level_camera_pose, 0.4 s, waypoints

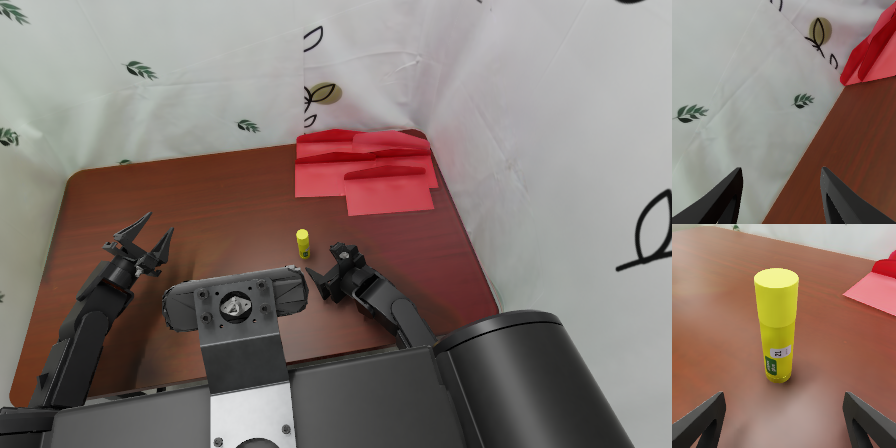R -29 779 405, -67 33 67, 70 -1 71, 74. L -355 661 423, 40 -7 91, 60 77 -21, 49. Camera 818, 0 84 54, 100 0 0
R493695351433533567570499571074 L411665356540493591560577479049

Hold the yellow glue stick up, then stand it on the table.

R484695359432531567570501571075 L410663357554493584542589481049
